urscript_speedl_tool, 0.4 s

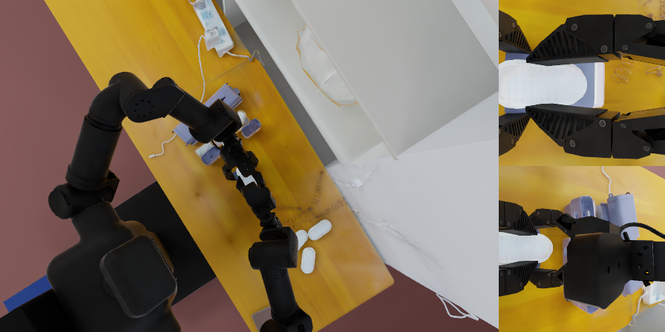R 0 1189 12, -32 77 55, 86 -1 51, 37. L -11 1267 31, 22 90 -37, -86 0 -51, 76. Camera 1287, 1 100 4, 100 -1 0

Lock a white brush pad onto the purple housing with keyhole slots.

speedl(in_tool([-0.028, 0.001, 0.024, 0.00, -0.02, 0.02]), a=5) # right
rq_move(255) # right
speedl(in_tool([-0.001, 0.001, 0.000, 0.00, 0.00, 0.00]), a=5) # left
rq_move(173) # left
